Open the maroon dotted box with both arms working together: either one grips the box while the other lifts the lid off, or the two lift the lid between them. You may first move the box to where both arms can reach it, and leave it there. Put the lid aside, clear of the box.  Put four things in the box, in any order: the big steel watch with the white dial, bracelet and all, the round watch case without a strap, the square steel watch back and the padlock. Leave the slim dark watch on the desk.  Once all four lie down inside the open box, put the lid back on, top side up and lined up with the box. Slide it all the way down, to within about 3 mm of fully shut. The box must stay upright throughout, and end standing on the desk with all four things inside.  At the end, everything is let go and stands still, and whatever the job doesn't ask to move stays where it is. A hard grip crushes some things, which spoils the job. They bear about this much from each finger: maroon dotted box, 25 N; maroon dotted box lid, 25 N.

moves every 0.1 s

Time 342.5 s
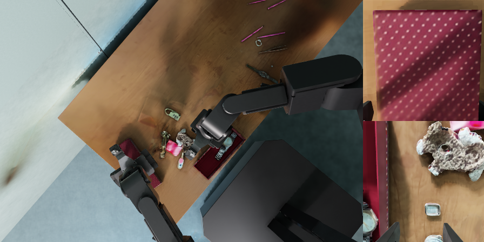C584 R520733264494600493422500563037e593668296 L462744241481594528581499559086e506697156

R496513513504501497500
R498506505
R499502501
hold
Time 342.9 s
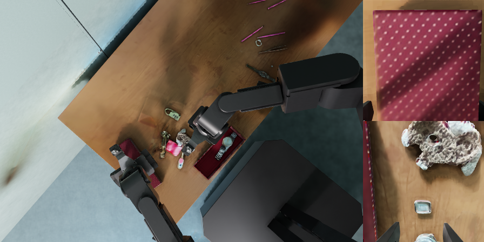C584 R519734267496600495423500564037e590666295 L462744241481594528581499559086e506697156

hold
R500509501500498500500
R501518502500497500500
R502525503
R502527501
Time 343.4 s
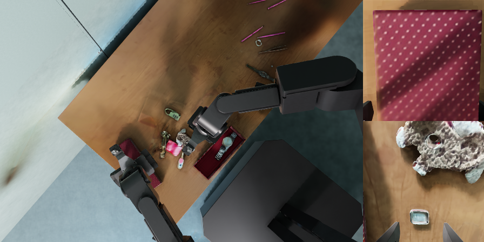C584 R518741268495600495421499562037e589668294 L462744241481594528581499559086e506697156

R501519500
R501511499
R500506501
R501506501
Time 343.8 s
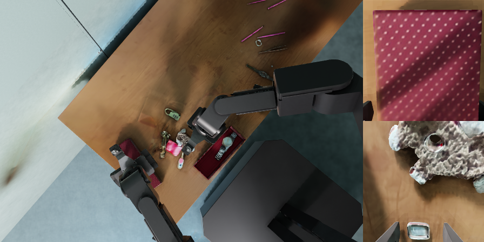C584 R518745268495600495422500562037e588669293 L462744241481594528581499559086e506697156

R501505499500500500494
R501503499500499500494
R501502499500499500489
R501502500500500500489
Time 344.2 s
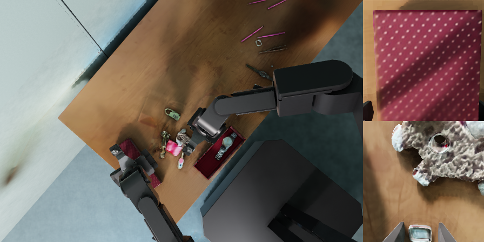C584 R519745267495600494421500561026e588669293 L462744241481594528581499559086e506697156

R500502500501500500489
R501502500501500499489
R501502500500500499490
R501501500500500500491
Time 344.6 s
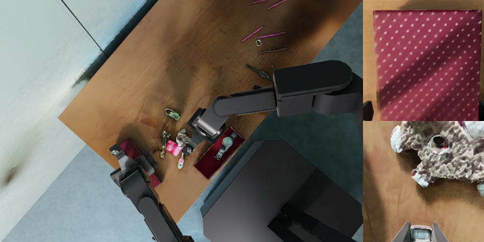C584 R518745267495600495421500561019e588669292 L462744241481594528581499559086e506697156

R501501500500500500494
R501502500500500500494
R501493500500501500504
R501484500
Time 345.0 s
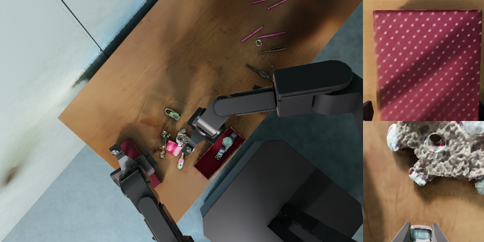C584 R519745267496600495422500562019e589669293 L462744241481594528581499559086e506697156

R501467495498500501500
R498452491497500504500
R495458475497502507500
R495469456496502508500
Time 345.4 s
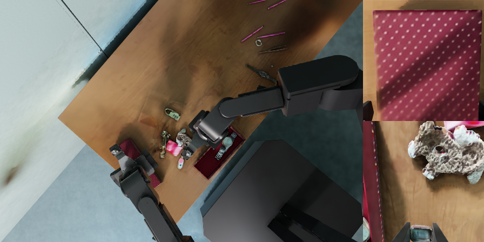C584 R518734262494600494426499567019e590668294 L462744241481594528581499559086e506697156

R499483433493500507500e495507493
R502491423492500506500e489512487
R501493434495497505500
R502494446495496504500
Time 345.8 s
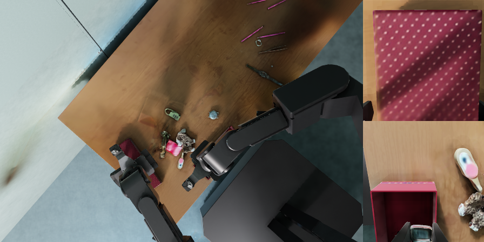C584 R518732238487598487428500570019e588673290 L462744241481594528581499559086e506697156

R502502473497498502500
R502506489e495497499
R500503497e496493502
hold
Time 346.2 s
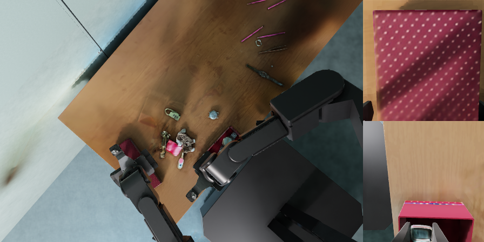C584 R520737232488598485427501568019e586675288 L462744241481594528581499559086e506697156

R495491503
R495492503
R496492502
R497494502
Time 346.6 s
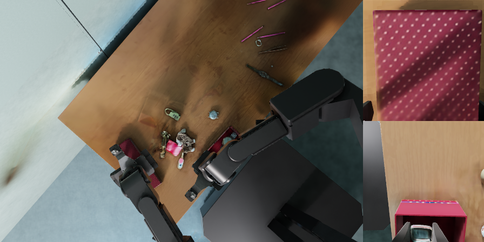C584 R519735233487598485427500568019e586674289 L462744241481594528581499559086e506697156

R499496501
R500498500
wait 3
R501499503503500497500
R502500506506500495500
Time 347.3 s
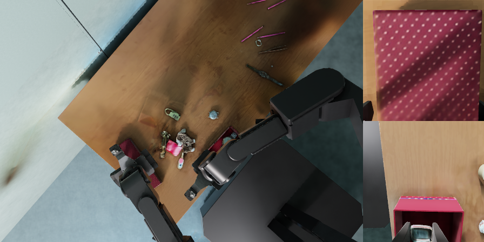C584 R519734234489599487427501569019e585673289 L462744241481594528581499559086e506697156

R500503507507500494500
R501508505507500493500e481484495
R501522503505500495500e484489493
R499531504504499499500
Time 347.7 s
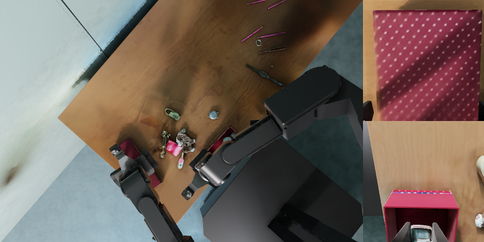C584 R519737236494600494427499569019e581668288 L462744241481594528581499559086e506697156

R501529503
R506526499501500497500
R504515498501499498514
R501508497501500499509e495499496
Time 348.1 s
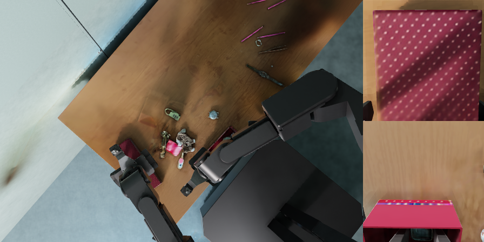C584 R519743237495600495428500569024e580670286 L462744241481594528581499559086e506697156

R502506497500500499506
R503506497
R499502499
R499502499
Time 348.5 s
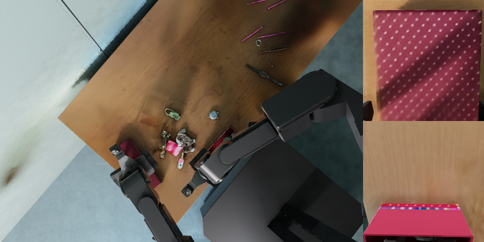C584 R520744237495600495428500569028e580670286 L462744241481594528581499559086e506697156

R500493499
R500484500
R499468500
R500457498
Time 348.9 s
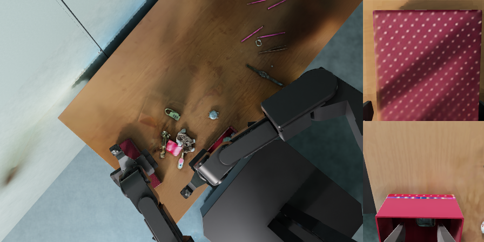C584 R519737236497600495428501569028e579667287 L462744241481594528581499559086e506697156

R496466506499504505500e503476514
R494481517498510506500e509481515
R494496534499517507505
R489502540497524510505
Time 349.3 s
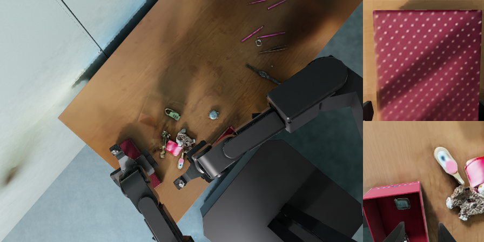C584 R513729244485599495443496582030e581661292 L462744241481594528581499559086e506697156

R488504543496527511507
R488506542495527510505
R487506543495528510507
R486506547496529510505
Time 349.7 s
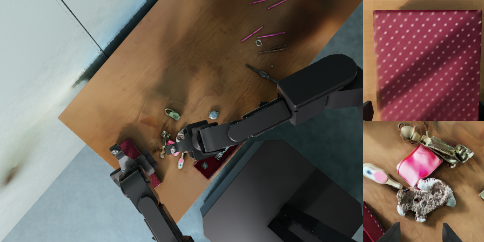C584 R506729259467594497479495598037e589666295 L462744241481594528581499559086e506697156

R486507548496529510507
R487508547496528510505
R491510539497522507505
R495511530498516505500
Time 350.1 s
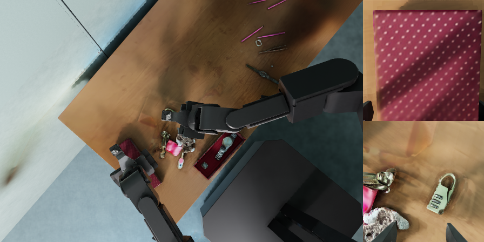C584 R499730274454589506513499599043e593672294 L462744241481594528581499559086e506697156

R496513517499509502500
R496516506499503499500
R497512500e498510493
R500507498e501509495
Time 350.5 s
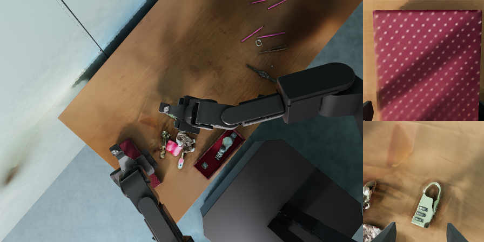C584 R497733277453588509517500598044e592674292 L462744241481594528581499559086e506697156

R503505499
R503504501
R502504501
R502504501
R503504500
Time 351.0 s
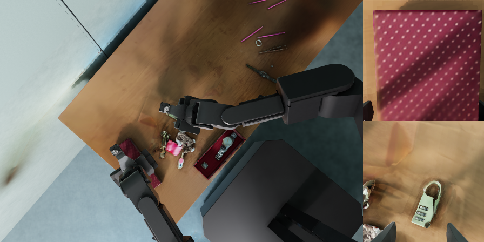C584 R497734278454588508518500598044e592675292 L462744241481594528581499559086e506697156

R502502500
hold
hold
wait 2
R498506502
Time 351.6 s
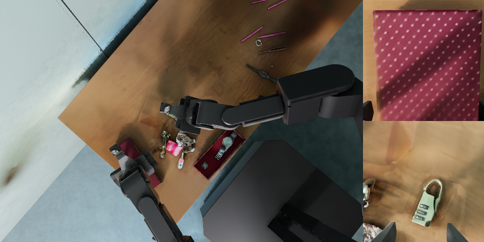C584 R498734277454588508518500598044e592675292 L462744241481594528581499559086e506697156

R497512504
R493522506
R490527503
R492523500
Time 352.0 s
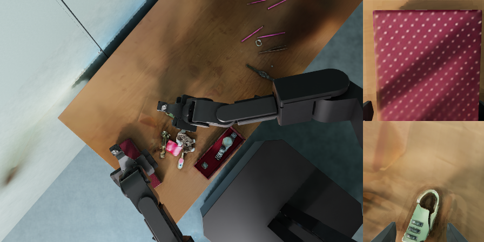C584 R495741279454588508518500598044e590677289 L462744241481594528581499559086e506697156

R495516500
R498508501500500500494
R499504499500500500494
R500503497500499500488
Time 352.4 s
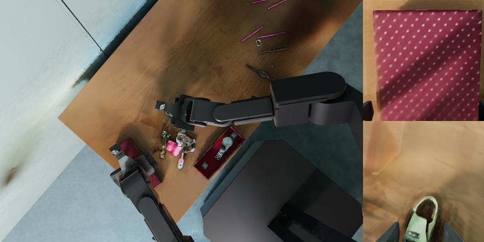C584 R494743280454588508518500598036e589677288 L462744241481594528581499559086e506697156

R500503497500499500488
R500503497500500499488
R501503497500500499488
R500503497500500500488
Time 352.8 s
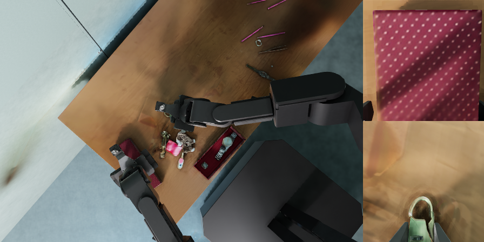C584 R493743280453588508518500598021e589677288 L462744241481594528581499559086e506697156

R501502498500500500488
R501503498500500499494
R501502498500500499494
R501494498500497499494
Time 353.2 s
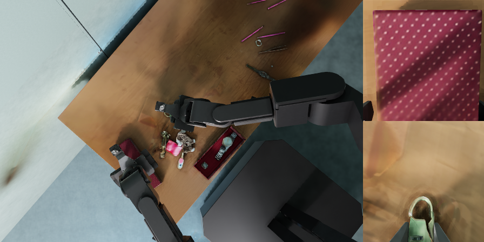C584 R493743280453588508517500598021e589677288 L462744241481594528581499559086e506697156

R501486498500495500504
R502469498500491500500
R502454498500487501500
R504454497501484504500
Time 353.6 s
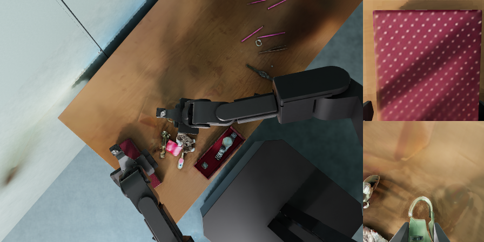C584 R496737276456590501502501600021e591674291 L462744241481594528581499559086e506697156

R509463489501483505500e518488517
R523481469500478502500e523499513
R532489456499473502500
R536491452499471502500
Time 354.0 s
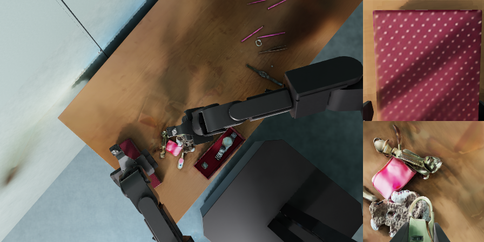C584 R505731262457589485469501595021e597672296 L462744241481594528581499559086e506697156

R537490455500471502500
R535491456500472502500
R534491455501472502500
R526492466501478502500e507502502
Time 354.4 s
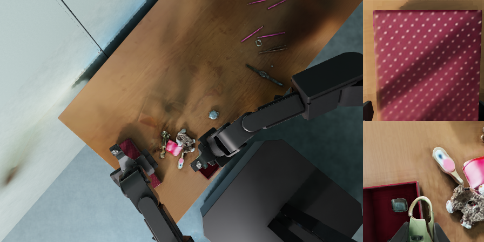C584 R519732244467589469434501575021e600671298 L462744241481594528581499559086e506697156

R519493477500484502500e506503501
R508499491499494502500
R502503499
R500501502
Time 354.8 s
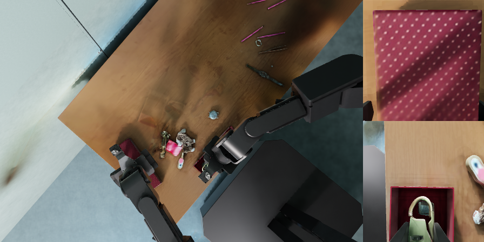C584 R522733239469589466427501569021e601673297 L462744241481594528581499559086e506697156

R500499503
R498496504
R498496505
R498496505
R498496505
R498496504
R499496503
R499497503
R499498503
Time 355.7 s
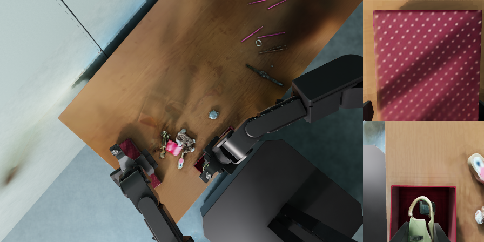C584 R523733239469589466427501569021e601673297 L462744241481594528581499559086e506697156

R500498502
hold
hold
hold
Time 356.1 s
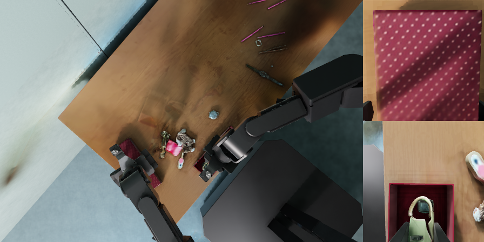C584 R523733240469589466428501569021e601673297 L462744241481594528581499559086e506697156

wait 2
R499506498
R498513498
R499522498
R500532500
